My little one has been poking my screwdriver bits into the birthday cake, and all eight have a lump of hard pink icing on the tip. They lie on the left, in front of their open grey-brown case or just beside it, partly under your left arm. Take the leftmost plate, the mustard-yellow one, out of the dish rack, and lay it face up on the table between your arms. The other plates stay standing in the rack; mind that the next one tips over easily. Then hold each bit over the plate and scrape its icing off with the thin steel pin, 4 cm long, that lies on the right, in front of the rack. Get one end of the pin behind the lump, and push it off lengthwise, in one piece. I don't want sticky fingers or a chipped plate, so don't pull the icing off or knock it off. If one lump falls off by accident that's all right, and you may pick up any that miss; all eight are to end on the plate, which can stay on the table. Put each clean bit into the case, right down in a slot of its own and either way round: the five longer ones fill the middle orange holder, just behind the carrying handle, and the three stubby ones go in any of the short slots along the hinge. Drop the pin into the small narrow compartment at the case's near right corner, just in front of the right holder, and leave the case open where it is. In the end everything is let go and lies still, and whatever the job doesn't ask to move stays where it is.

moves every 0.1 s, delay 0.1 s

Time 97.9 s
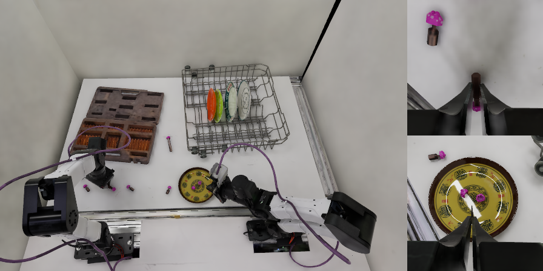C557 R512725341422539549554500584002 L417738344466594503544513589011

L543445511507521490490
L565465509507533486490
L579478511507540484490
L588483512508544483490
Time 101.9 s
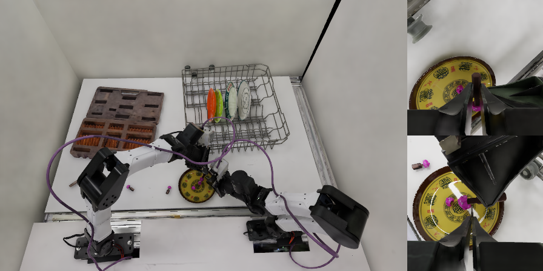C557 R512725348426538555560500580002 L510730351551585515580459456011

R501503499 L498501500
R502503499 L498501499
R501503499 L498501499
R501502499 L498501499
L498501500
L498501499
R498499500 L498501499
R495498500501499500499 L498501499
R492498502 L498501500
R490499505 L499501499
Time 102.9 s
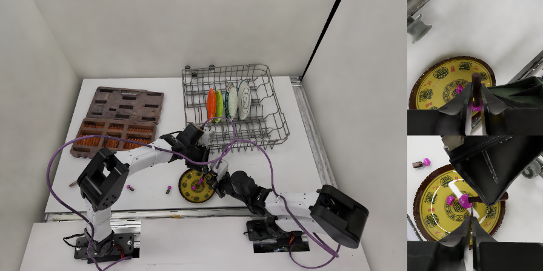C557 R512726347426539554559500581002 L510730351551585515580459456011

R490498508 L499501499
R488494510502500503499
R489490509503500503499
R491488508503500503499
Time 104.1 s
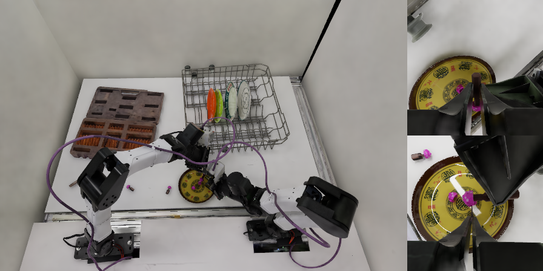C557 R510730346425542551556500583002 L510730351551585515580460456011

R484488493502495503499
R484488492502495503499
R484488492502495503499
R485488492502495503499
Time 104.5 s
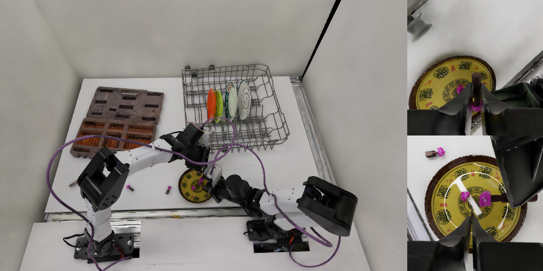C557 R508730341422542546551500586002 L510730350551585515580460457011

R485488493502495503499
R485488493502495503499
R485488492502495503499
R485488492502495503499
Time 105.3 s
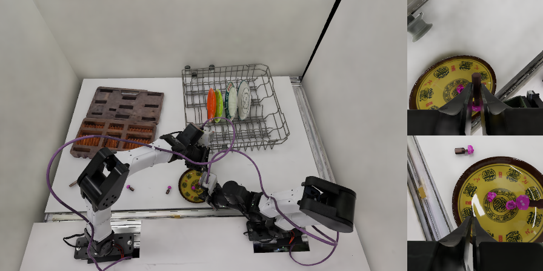C557 R504730334417542537541500591002 L510730351550585515581460457011

R488488497501497503499
R488488495501497503499
R488488495501497503499
R487488494501496503499
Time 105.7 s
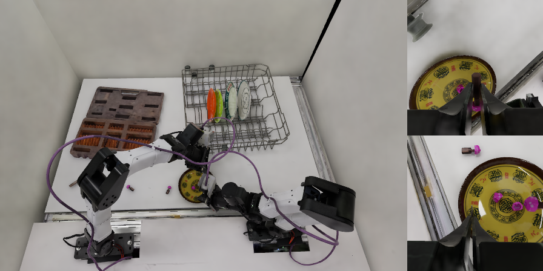C557 R503730331416542534538500593002 L510730351550585515581460457011

R488488495501497503499
R489488498501498503499
R490488500501499503499
R491488502501500503499
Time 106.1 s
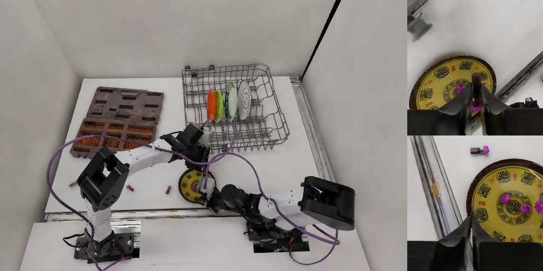C557 R502730329415542532535500594002 L510730351550585515581460457011

R491489502501500503499
R491489502501500503499
R491489503501500503499
R492490503
R495494502
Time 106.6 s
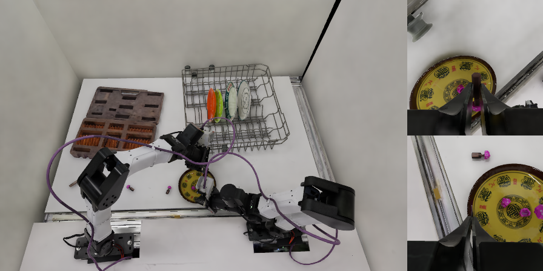C557 R501728329414540532535500594002 L510730351550585515581460457011

R499498501
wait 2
R507504504500502498499
R513507507499504496499
R521506513499508496499
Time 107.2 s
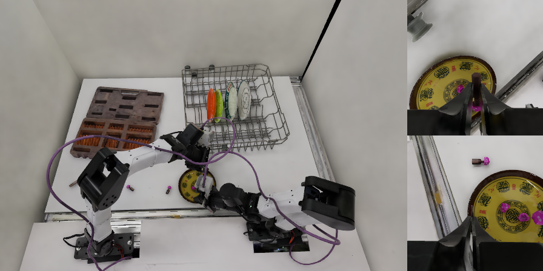C557 R500727330414539532535500594002 L510730351550585515581460457011

R527506518499510495499
R531505522499512496499
R533508523498513496499
R532512525498513495499
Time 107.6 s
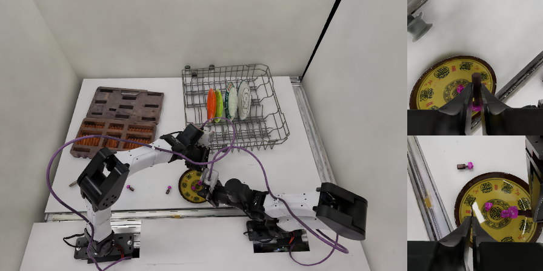C557 R504722336416536541543500590002 L510730351550585515581460457011

R528515523498513495499
R523516519498510495499
R518515515498508496499
R516513513498507497499
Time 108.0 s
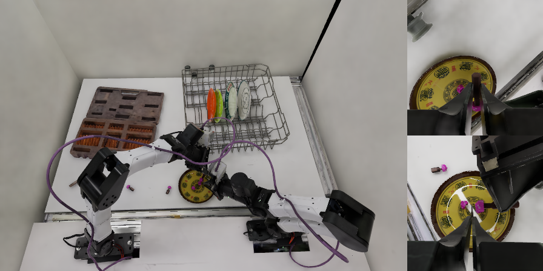C557 R510721345422535552556500583002 L510730351550585515581460457011

R514512511499507497499
R511511507499505498499
R506510503499502498499
R502510501
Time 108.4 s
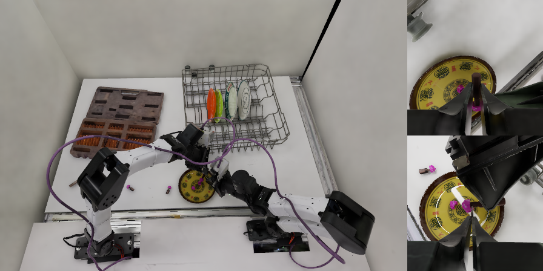C557 R512722347424536555559500581002 L510730351550585515581460457011

R501509500
R500508499500500499499
R499506499
R501507499500499499499
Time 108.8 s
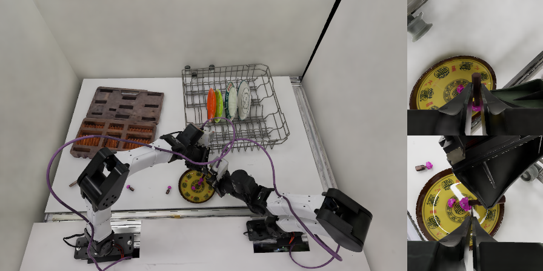C557 R512723347425538554559500581002 L510730351550585515581460457011

R503509499
R504507500
R504507500
R504507499
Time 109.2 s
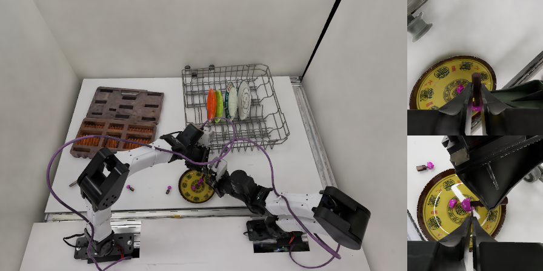C557 R511724347425538554558500581002 L510730351550585515581460457011

R505507499
R505507499
R505507499
R505507499
R504507499
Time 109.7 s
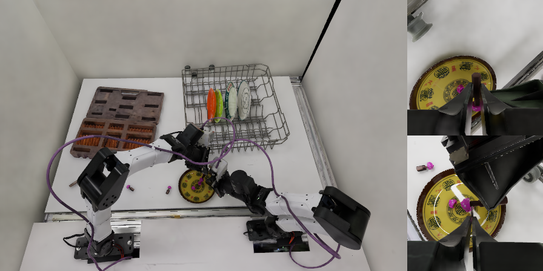C557 R512724347425538554559500581002 L510730351550585515581460457011

R502504499
hold
hold
hold
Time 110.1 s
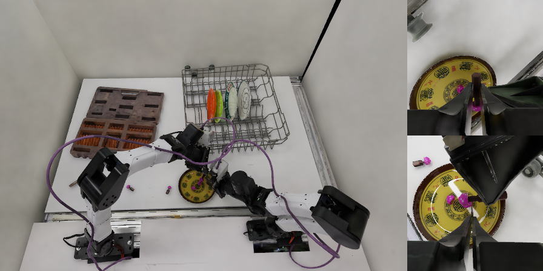C557 R512726347425539554559500581002 L510730351550585515581460457011

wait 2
R496499502
R492498504501500502499
R491499506
R489498507501500502499
R489495507
R489494507
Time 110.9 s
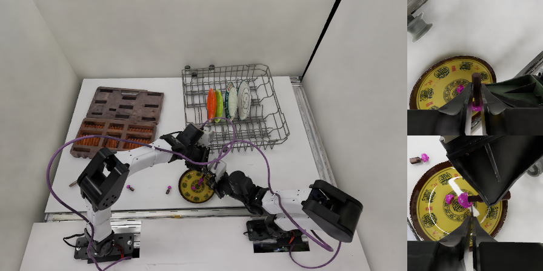C557 R512728348426541554558499581002 L510730350550585515581460457011

R490493506501501502499
R492492505
R493490505
R493490506
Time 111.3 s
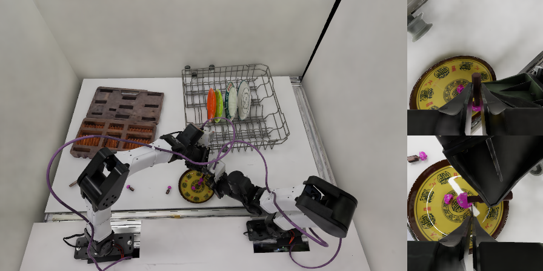C557 R511730348426541553558499581002 L510730350550585515581460457011

R492490504501500502499
R491490502
R489490500501498502499
R488490498501497502499
R489490499501498503499
R489490499501498502499
R488490498501498502499
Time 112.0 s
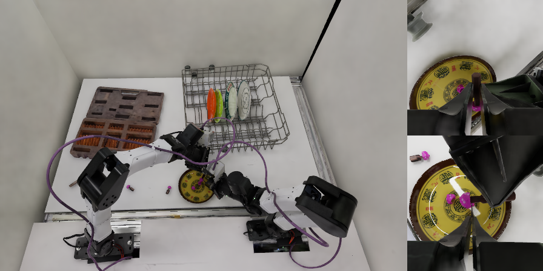C557 R511730347425541552557499582002 L510730350550585515581460457011

R489490499501498502499
R490490501501499503499
R491490503
R491490503
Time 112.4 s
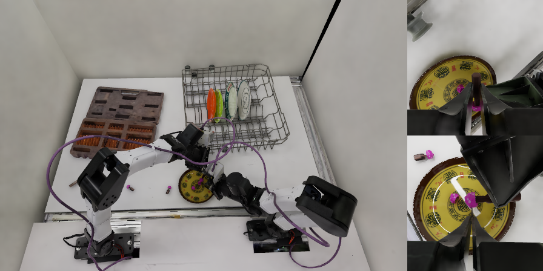C557 R510730346425541551556499583002 L510730350550585515581460457011

R491490503
R491490503
R492490503501500503499
R493490503502500503499
R493489503502500503499
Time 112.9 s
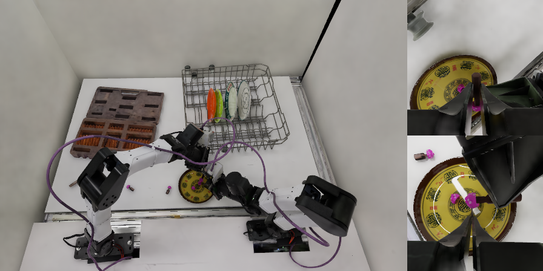C557 R510730346425543551556499583002 L510730350550585515581460457011

R494489503502500504499
R494489503502500504499
R494489503502500504499
R494490503502500504499
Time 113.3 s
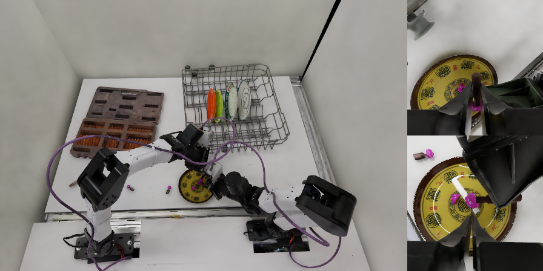C557 R509730346425543551556499583002 L510730350550586515581461457011

R494490503502500504499
R495490503502500504499
R497493502502500504499
R500496501502501505499
R504497501502501503499
R508498500501502502499
R510495502501503502499
R511491505501504502499
R510490508501504502499
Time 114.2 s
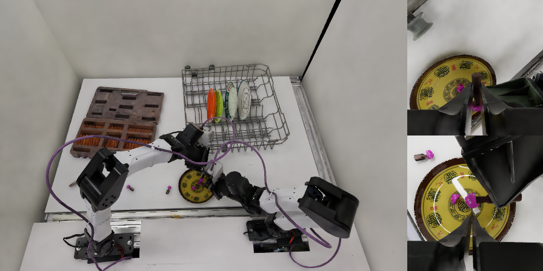C557 R510729346426543551557499582002 L510729350552584515580459457011

R507491509501504502499 L499505501
R501491508502502503499 L496508500
R495490507503501504499 L494510498498500504490
R493491507503500504499 L493510497498500504490
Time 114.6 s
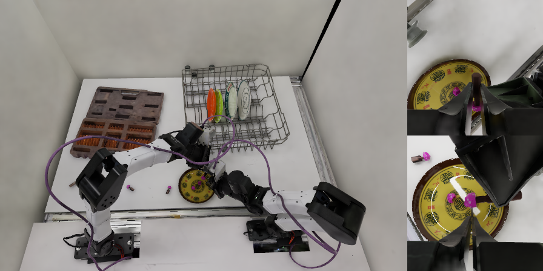C557 R512728347427543553558500581002 L512728351554583516579457456011

R492491508503501504499 L493510497498500504490
R493492509503501504499 L493510497498500504490
R493493509503501504499 L495510496498500504490
R495494507503501503499 L496510495498500504490
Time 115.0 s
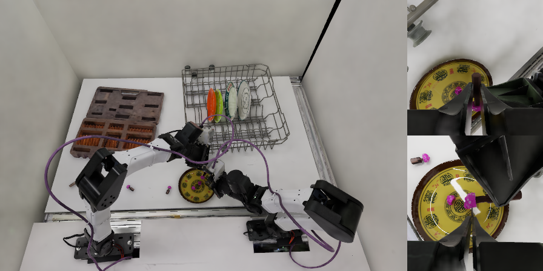C557 R511728347427542553558500581002 L511728352553583517579458456011

R497496506502501503499 L497509495498501504490
R498495506502501503499 L498508494498501503490
R498495506502501503499 L498508494498501503490
R498495506502501503499 L498508494497501503490
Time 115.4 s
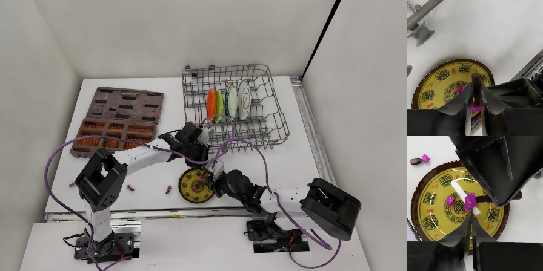C557 R510728348427542553558500581002 L511728352553583517580459457011

R498495505502501503499 L498508494497501503490
R498494505502501503499 L498508494497501502490
R498494505502501503499 L498508494497501502490
R498494505502501502499 L498508493497501502490
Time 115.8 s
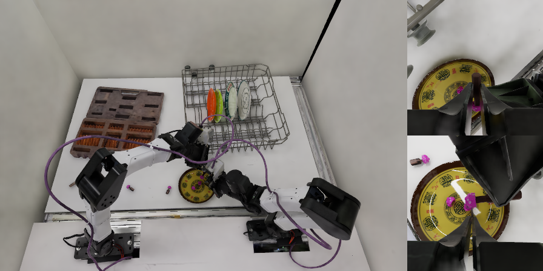C557 R510728348426542553558500581002 L511728352552583517580459457011

R498495504 L499508493497501502490
R498495503 L499508493497501502490
R498495503 L499508493497501503490
R498495502 L499508492497502503490
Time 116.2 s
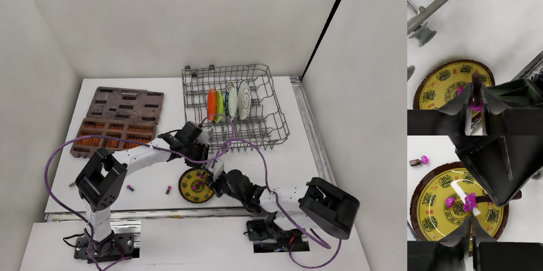C557 R510728348427542553559500581002 L510728353552583518580459457011

R498495502 L499508492497502503490
R497497500502499503499 L499508492497502503490
R497498498503498504499 L499508492497502503490
R498503495502498503499 L499508492497502503490
R500507491502497503499 L500508491497502502490
R506512490501498501499 L501508491497502502490
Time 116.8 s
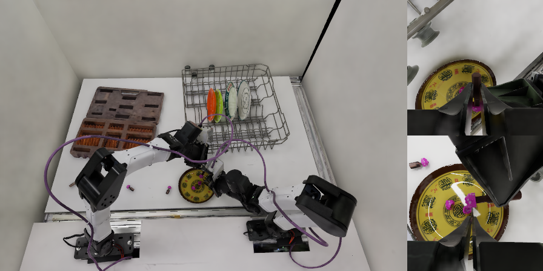C557 R509728349426540554559500581002 L510728353552583518581459457011

R512517488499498498499 L501508490497502502490
R516515487497499496499 L501508490497502502490
R519515488496500494499 L501508490497502502490
R520510491496501494499 L500508491497501502490
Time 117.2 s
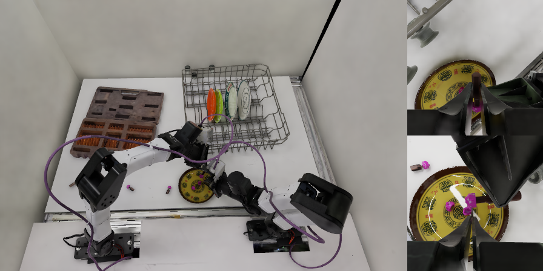C557 R510728348425537555559500581002 L510728353553583518580459457011

R520507494496502494499 L498509492497501503490
R516503497497502495499 L496511493498501505490
R511500499497502496499 L493514493497501507490
R504500499498500497499 L490517492497500508490
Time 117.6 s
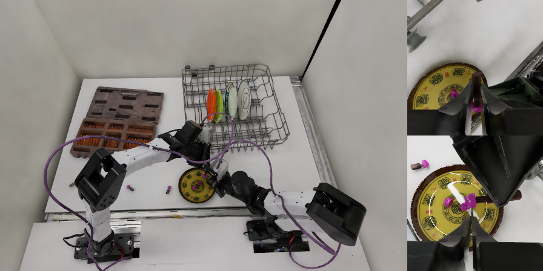C557 R513726348426537556560500580002 L514726353558580517577454456011

R498498500 L488518492497500509490
R497500499 L487519493497500509490
R497501498499499498499 L487519493497500509490
R498501499 L487519492497500509490
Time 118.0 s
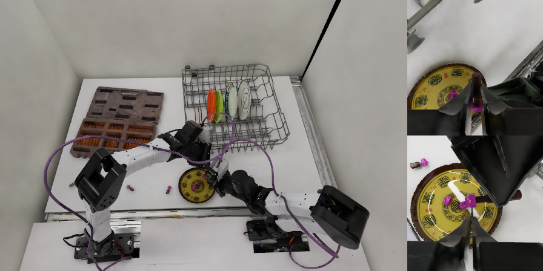C557 R513726348426539555560500580002 L514726353557580517577454456011

R498501499 L487519492496500509490
R498501499 L488519492496500509490
R498501499 L488518492496500509490
R498501499 L488518492496500509490
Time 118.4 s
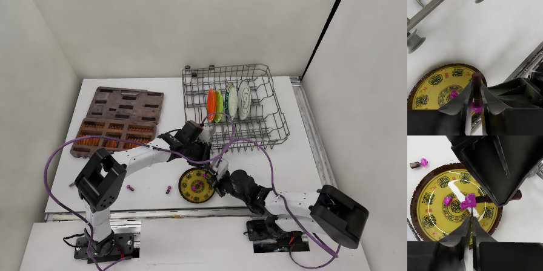C557 R513726348426539555560500580002 L513726353557580518577455456011

R498500498 L488518492496501508490
R499500498 L489518492496501508490
L489517492496501508490
L489517492497501508490
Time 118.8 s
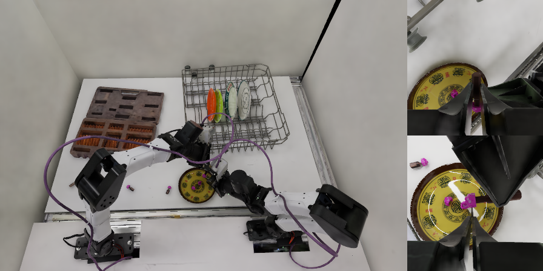C557 R512726348426539555560500580002 L513726353557581518578455456011

L489517492497501508490
L489517493497501508490
L490517493497501508490
L490517493497501508490
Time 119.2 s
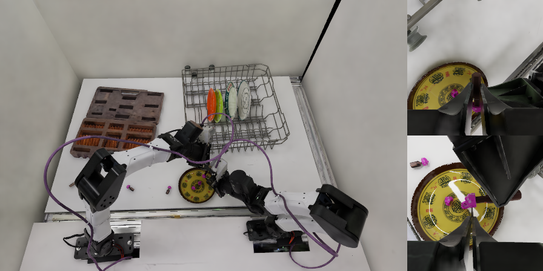C557 R512726348427540555560500580002 L513726353556581517578455456011

R501502499 L490514494497501508490
R502505499 L490511495497501508490
R503507498 L490508496497501507490
R504509498 L491505497497501507490
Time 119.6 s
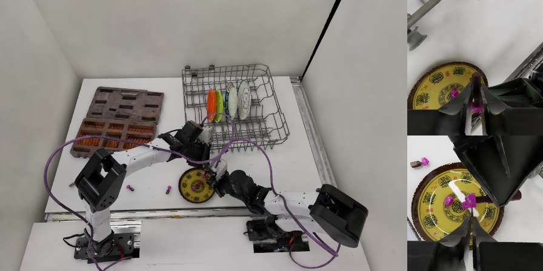C557 R512726348426540555560500580002 L513726352556581517578455456011

R505512497 L491504498497501507490
R507515496 L492502498497501507490
R509519495 L494500498498501506490
R511521493498500497499 L495502497498501505490
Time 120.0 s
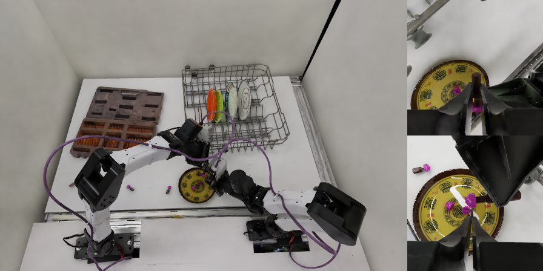C557 R511724349425536556560500580002 L512725353554582517579457457011

R512522492497500496499 L497503496498501504490
R513523492497500495499 L497504496498501504490
R514523491497500495499 L498504496498501504490
R514523491497500495499 L498504496498501504490
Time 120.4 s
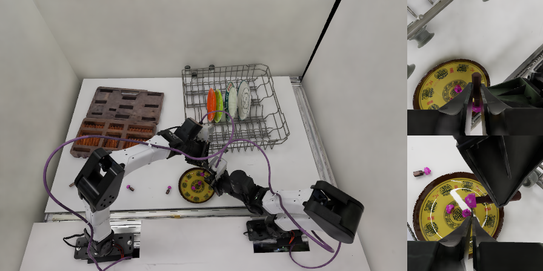C557 R510724349425534556560500580002 L511724354553583517580458457011

R514523491496500495499 L498504495497502504490
R513523492496500494499 L497505496498501504490
R512524492495500493499 L497506496498501504490
R512525492494500492499 L496507497498501503490
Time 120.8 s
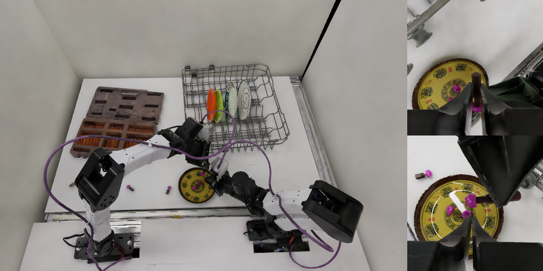C557 R510723349424531557559500580002 L511724353553583516580458457011

R512523493494500491499 L497505498
R510520494495500492499 L498500502
R509518495495500493499 L500496504
R509517495496500493499 L501494506503500499490
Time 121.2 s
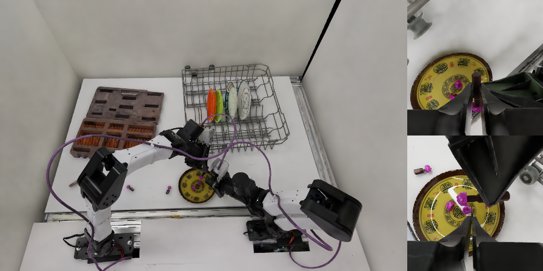C557 R511725348424533556559500581002 L510726351550586512581459458011

R508516495496500494499 L502494506503500498490
R506513496497500495499 L502494505
R504508497498500496499 L502496504
R502504499 L502496503
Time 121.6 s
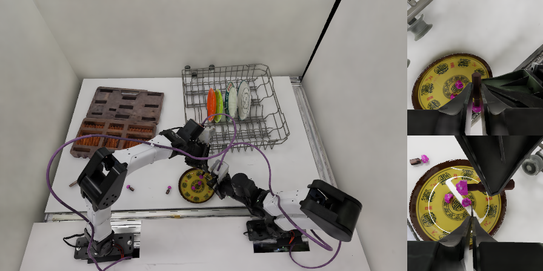C557 R513728347425537555559500581002 L510726351550586513581460457011

R501502500 L502496502
R500498502 L502496502
R499496502 L502496502
R498496502 L502496501
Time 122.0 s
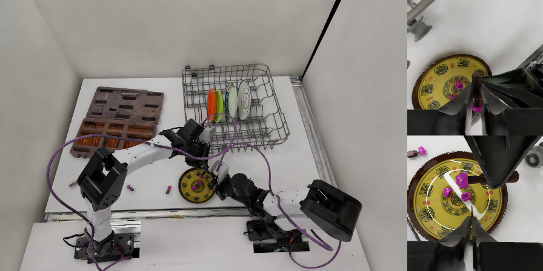C557 R514730346426540554559500581002 L510726352550585514580460456011

R498496501 L501497501
R498496502 L501497500
R498496502 L500497500
R498496502 L500498500
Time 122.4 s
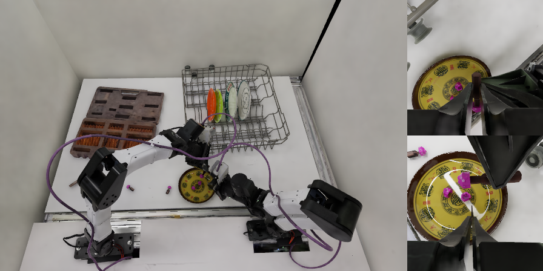C557 R514730347426540554559500581002 L511726352551585514580459456011

R498496502 L500498500
R498497502 L500498500
R498497501 L500498499
R498497501 L500498500
R500498502500500500499 L501499500
R502498502499501499499 L502502500501499499490
R502494504 L502505499
R502491504 L501509498
R503494504499502498499 L498510497
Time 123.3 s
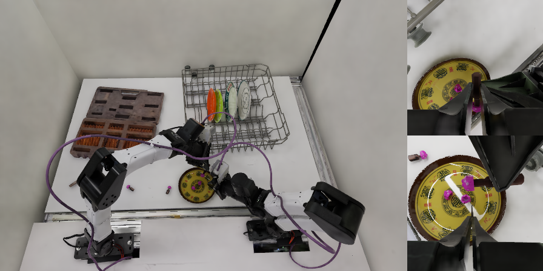C557 R513727348426538556560500580002 L512725353553583516579459455011

R500498500498500498499 L496515494498498502490
R499503498498499497499 L495518492497498502490
R498504498498499497499 L495517492497498502490
R496501499 L495517491497499502490
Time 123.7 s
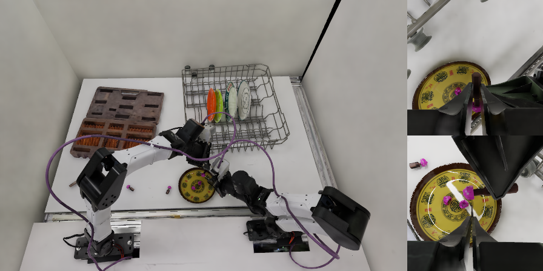C557 R513725348426538556560500580002 L512726353553583517579459455011

R494499500499499499499 L496515492497499502490
R494499499499498500499 L496514492497499502490
R497502499 L495514491496499503490
R499503499499499499499 L494513490496499503490
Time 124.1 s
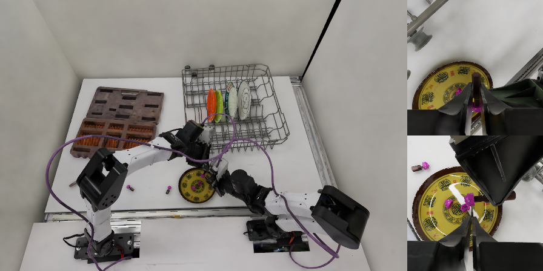C557 R512724348426538556560500580002 L512727353553583517579459455011

R499502499 L494513490496499503490
R499502499 L494513490496499503490
R499502499 L494513491496499503490
R499502499 L495512491496499503490
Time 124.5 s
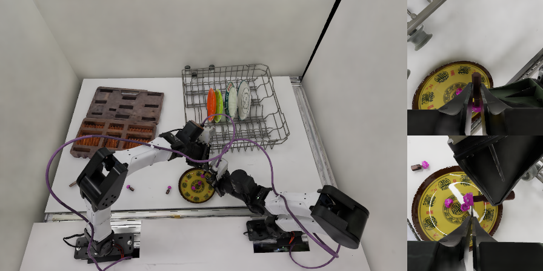C557 R512725348426538555560500580002 L511727353553583517579459455011

R499502499 L495512491496499503490
L495511492497499503490
L497508495497499502490
L498504498
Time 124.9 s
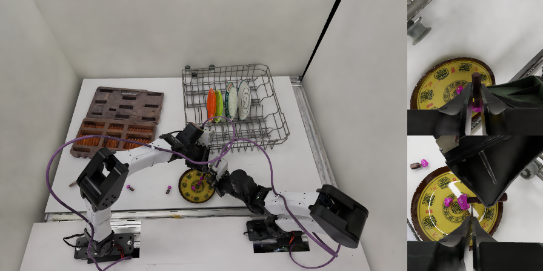C557 R512725348426539555560500580002 L510729351552584515580459455011

R498499500 L499502500
R499498500 L499502500
R499498500 L499502500
R498498500 L499502500
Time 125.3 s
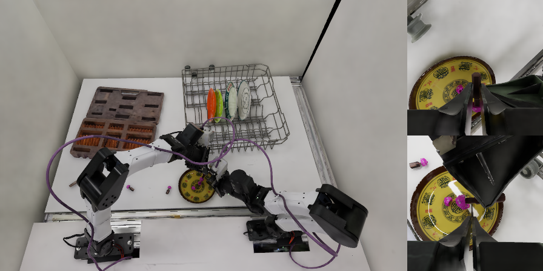C557 R512726348427540555560500580002 L510730351551585515580459456011

R499498500 L499502500
R499498500 L499502500
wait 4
R497497500
R494495501501499501499
R493496501
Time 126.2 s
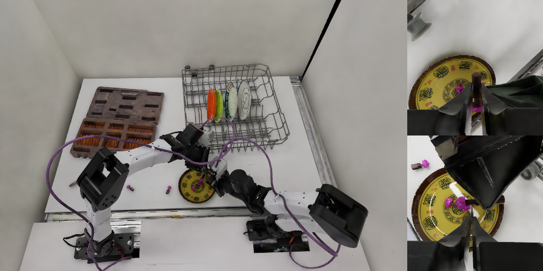C557 R511725348426539555559500581002 L510730350551585514580459457011

R495500502
R497505501
R498506502
R499505501
